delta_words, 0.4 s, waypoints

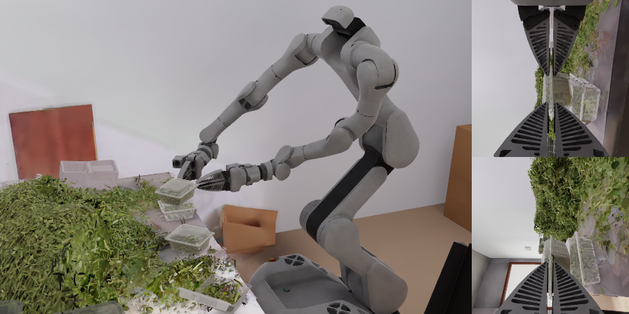R -211 775 1872, -26 2 -97, 0 100 2, 8. L -135 776 1828, -91 2 -42, 2 100 2, 10. Camera 884, 0 34 94, 100 0 0

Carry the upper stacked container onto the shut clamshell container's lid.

R tipaway 0 close 4 L up 1 near 3 tipaway 0 close 7
